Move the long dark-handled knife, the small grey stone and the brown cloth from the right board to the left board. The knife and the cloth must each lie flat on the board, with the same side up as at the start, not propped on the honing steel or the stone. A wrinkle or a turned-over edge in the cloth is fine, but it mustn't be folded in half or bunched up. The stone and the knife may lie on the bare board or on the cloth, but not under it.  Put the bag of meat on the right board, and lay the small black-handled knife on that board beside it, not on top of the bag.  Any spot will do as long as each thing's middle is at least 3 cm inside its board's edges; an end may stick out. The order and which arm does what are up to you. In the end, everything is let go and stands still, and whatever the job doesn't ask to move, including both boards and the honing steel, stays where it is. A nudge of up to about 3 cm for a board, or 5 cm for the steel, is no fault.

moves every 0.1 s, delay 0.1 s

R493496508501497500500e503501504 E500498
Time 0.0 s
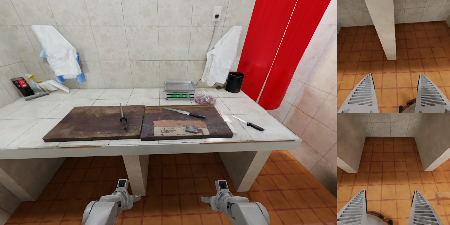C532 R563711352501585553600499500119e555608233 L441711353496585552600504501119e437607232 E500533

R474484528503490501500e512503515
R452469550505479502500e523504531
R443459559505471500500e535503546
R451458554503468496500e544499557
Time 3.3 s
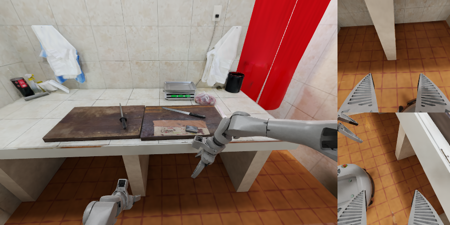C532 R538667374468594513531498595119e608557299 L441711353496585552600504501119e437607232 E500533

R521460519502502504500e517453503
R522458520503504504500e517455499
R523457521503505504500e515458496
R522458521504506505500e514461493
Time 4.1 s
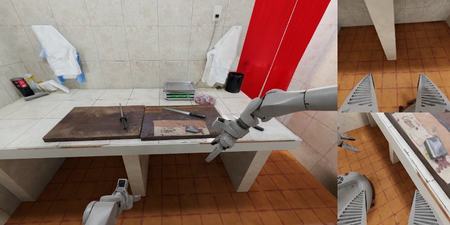C532 R557644381460590519545501589119e619529296 L441711353496585552600504501119e437607232 E500533

R510477513503504503500e506486493
R504485510503503502500e503492496
R501493505e501496498
R498497502
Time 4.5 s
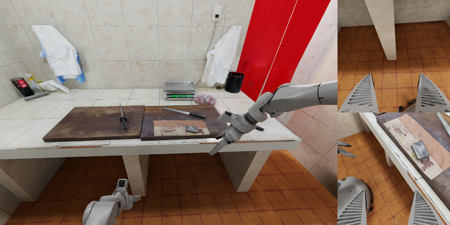C532 R560638384459588523549500587119e621525294 L441711353496585552600504501119e437607232 E500533

R497498502
R497499501
R498499501
R498499501
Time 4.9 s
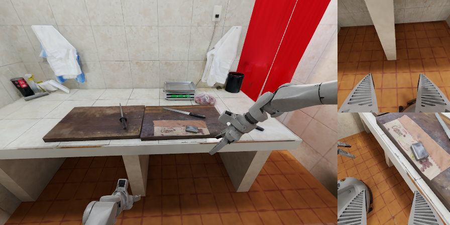C532 R560638385458588524549500587119e621525294 L441711353496585552600504501119e437607232 E500533

hold
hold
L508496508501503499500e497500506
L529485529502510497500e487499521
L554470550504520495500e475496543
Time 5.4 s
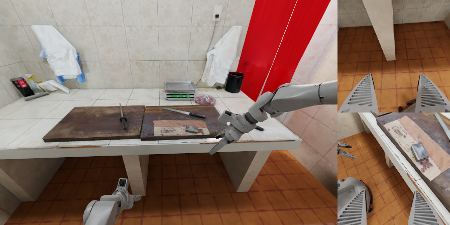C532 R560638385458588524549500587119e621525294 L447709357501585553600502495119e434606238 E500533

L564458558504528495500e464489560
L558455549501533497500e457478572
L537460532497533501500e454466577
L505467515493530506500e453454574
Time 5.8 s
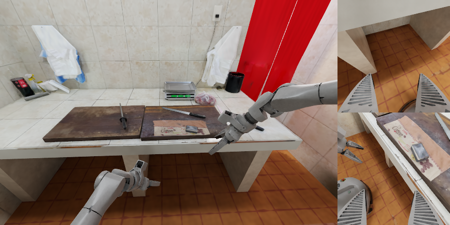C532 R560638385458588524549500587119e621525294 L473696372528583548590495457119e422601256 E500533

L472475501489524509500e455445565
L445478494487516511500e460442552
L433479491487509511500e467445538
L438480492490503508500e474455525
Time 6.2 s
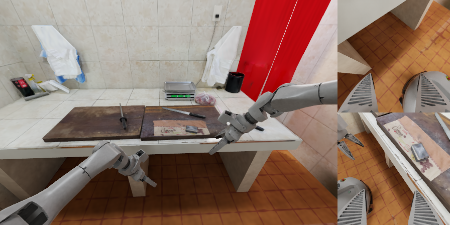C532 R560638385458588524549500587119e621525294 L466689367532592522573492432119e407583279 E500533

L456485498494500505500e484470513
L477492501498500503500e493486506
L493497502
L498499500
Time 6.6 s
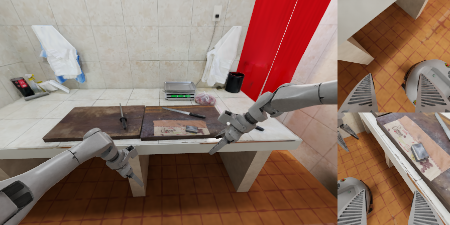C532 R560638385458588524549500587119e621525294 L452684365526595515572491431119e401572285 E500533

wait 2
L507498501500501499500e502499504
L530492505500504496500e507498511
L561482512502508493500e515496521
L591468516503514489500e523493531
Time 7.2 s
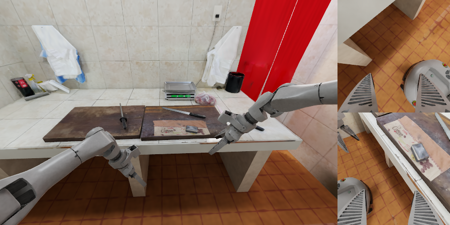C532 R560638385458588524549500587119e621525294 L463682366531594513567487427119e404570290 E500533

L611455516504518488500e530487539
L625443510505522487500e537478545
L630434500507525488500e542469548
L625430489507527491500e547459547
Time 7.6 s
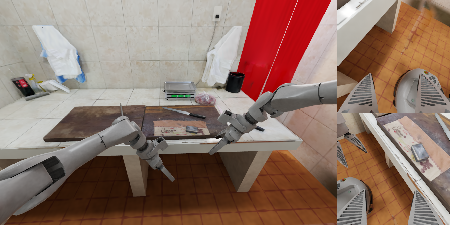C532 R560638385458588524549500587119e621525294 L504668366547588505545481412119e415565302 E500533

L613430478508528494500e552449545
L596436469508529498500e554441538
L573447466509528502500e555436530
L552459465508526506500e554432520
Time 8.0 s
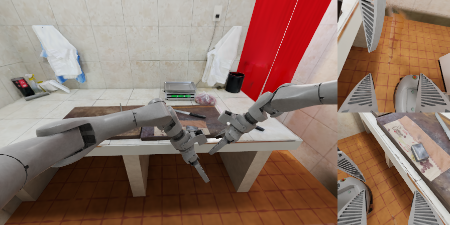C532 R560638385458588524549500587119e621525294 L548645350549587490502487401119e437543319 E500533

L529471472509522509500e551433510
L511480481509519511500e547436502
L498487492510515511500e541442495
L490490501509511511500e535450491
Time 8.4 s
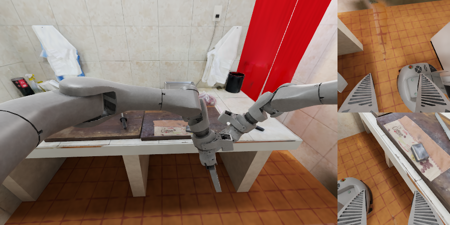C532 R560638385458588524549500587119e621525294 L552639339532594487477494403119e455521322 E500533

L486492507508508510500e529460489
L488493509506505508500e522471490
L493495506504503504500e513482493
L499496503e505492497
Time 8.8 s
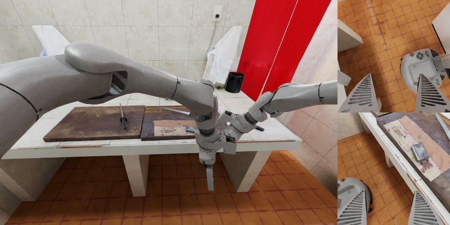C532 R560638385458588524549500587119e621525294 L546638342519598493470499404119e464509319 E500533

L502498501
L503499500
L502499500
L502499500
L502499500
L502499501
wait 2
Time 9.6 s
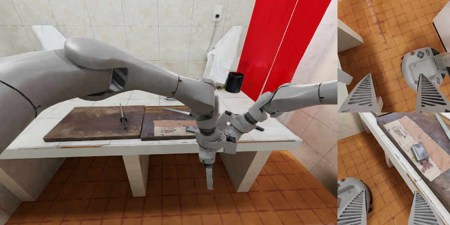C532 R560638385458588524549500587119e621525295 L546637342520598493470499405119e465507319 E500533

B505500500
B510500501
B515500501
B519500501
B521500501
B521500501
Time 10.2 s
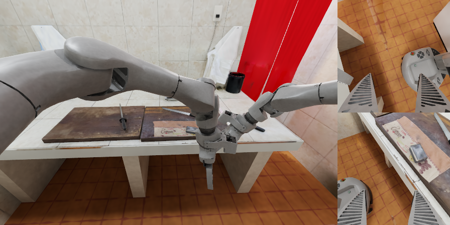C532 R563638384458588524548500587119e624525294 L550638341520598493470499405119e469508317 E500533

B521500502
B521500502
B522500502
B522500502
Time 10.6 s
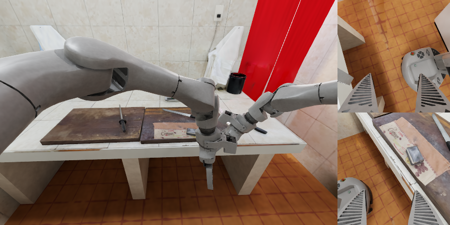C532 R558642387458588524549500587119e619529296 L545641344520598493470499405119e464511320 E500533

B522500502
B522500501
B522500501
B522500501
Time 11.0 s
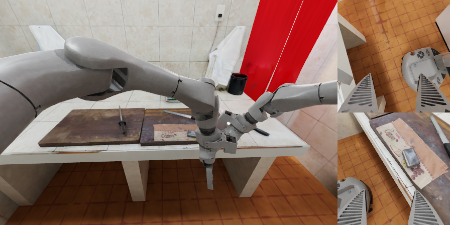C533 R562640385458588523547500588119e625527296 L549640342520598494471499404119e469510317 E500533

B522500502
B521500502
B521500502
B521500502
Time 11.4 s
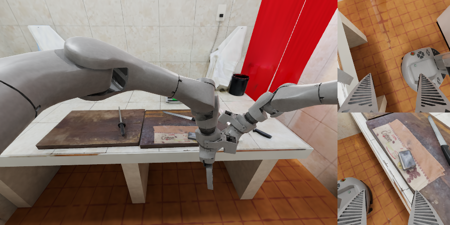C533 R558641381458588523547500588119e621528292 L546640338520598494472499404119e465510313 E500533

B521500501
B522500501
B522500501
B522500502
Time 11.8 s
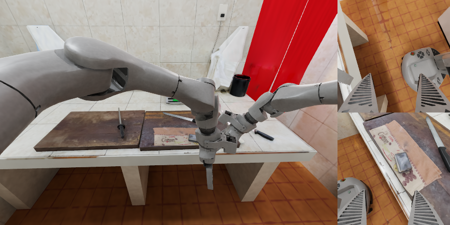C533 R561641387458588524549500587119e622528296 L547641344520598493470499405119e466511320 E500533

B522500502
B522501502
B522501502
B522501501
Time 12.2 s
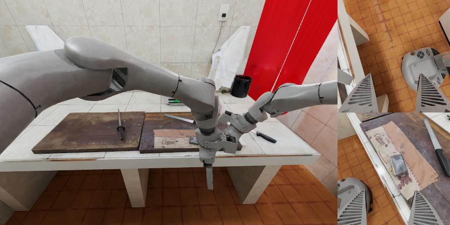C533 R562639385458588524549500587119e622526294 L548638342520598493470499405119e467509318 E500533

B522501501
B521501502
B521501502
B521501502
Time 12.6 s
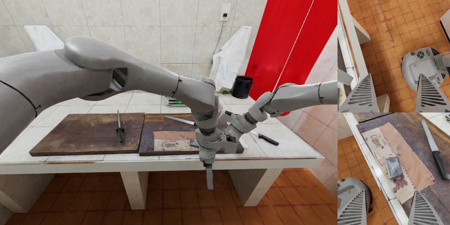C533 R559640382458588524550500587119e619527290 L545640339520598493469499405119e464510316 E500533

B521501502
B522501501
B522501501
B522501502
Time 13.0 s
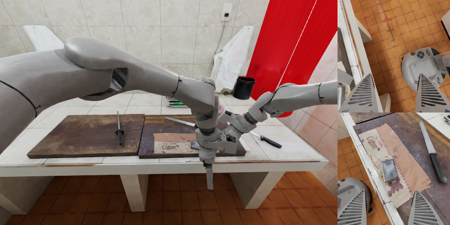C533 R559640386458588524549500587119e620527296 L546639344520598493470499405119e465509320 E500533

B522501502
B522502502
B522502501
B521502501
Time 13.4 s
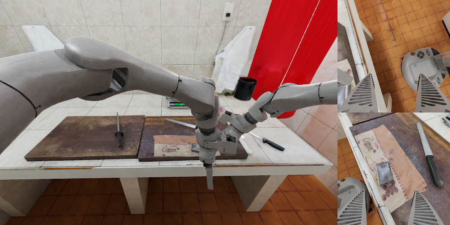C533 R560640384458588525550500587119e620527292 L546639341520598493469499405119e464509318 E500533

B521502501
B521502502
B522502502
B522502502
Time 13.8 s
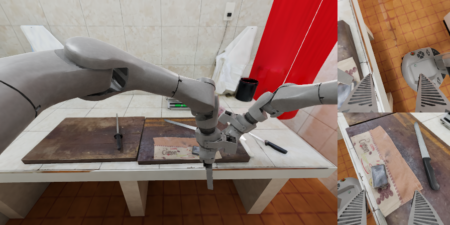C533 R562644385458588524549500587119e623531295 L549643342520598493470499405119e468513319 E500533

B522502502
B522502502
B522502501
B522502501
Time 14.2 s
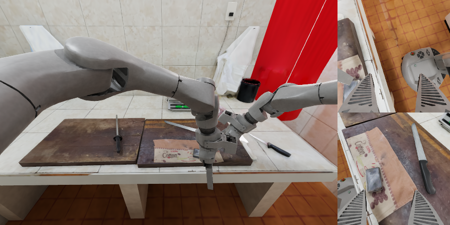C532 R560637385458588524550500587119e620524294 L546637342520598493469499405119e465507319 E500533

B522502501
B522502502
B521502502
B521502502
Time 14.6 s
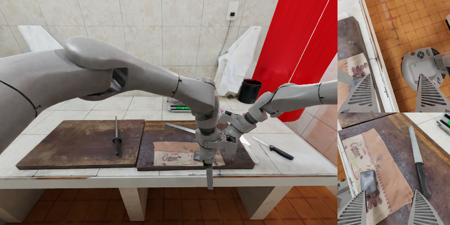C533 R555641381458588524549500587119e616528290 L542640338520598493469499405119e461511315 E500533

B521502502
B522502502
B522502501
B522502501
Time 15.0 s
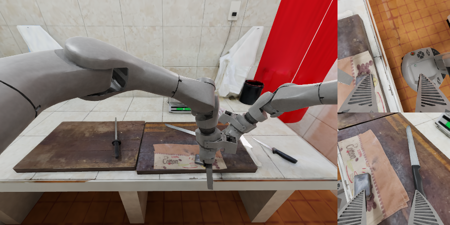C532 R560637387458588524549500587119e621524296 L547637344520598493469499405119e466507321 E500533

B522502502
B522502502
B522502502
B522502501
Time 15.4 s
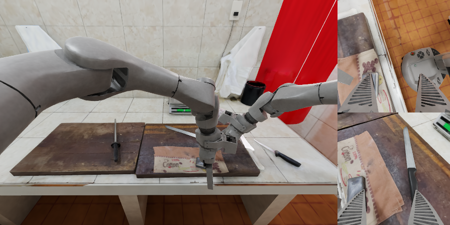C533 R562641384458588524550500587119e622528293 L548640342520598493469499405119e467510319 E500533

B522502501
B522502501
B521502502
B521502502
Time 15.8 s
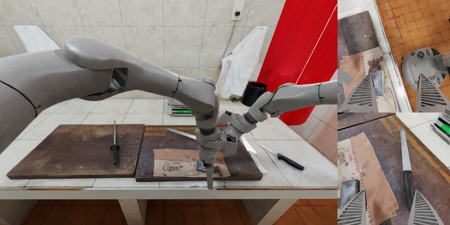C533 R564640381458588524549500587119e624527290 L550640338520598493469499405119e469510315 E500533

B521502502
B522502502
B522502501
B522502501
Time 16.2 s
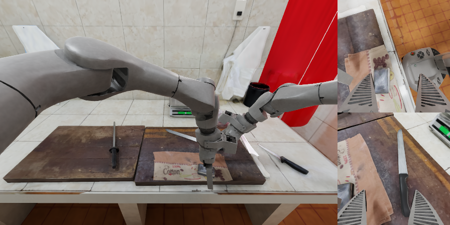C533 R560640384458588524549500587119e621527293 L547640341520598493470499405119e466510317 E500533

B522502502
B522502502
B522502502
B522502502
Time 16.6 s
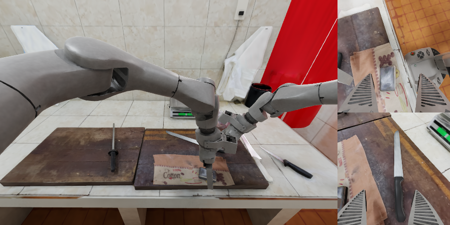C533 R561643382458588524550500587119e621530290 L547642339520598493469499405119e466512316 E500533

B522502501
B517502501
B512502501
B507502501
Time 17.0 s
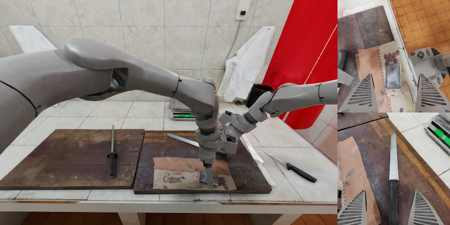C533 R558641385458588523548500588119e620528295 L545640342520598493471499404119e464511317 E500533

hold
hold
hold
hold
R500504500500500500460 L500504500500500500465
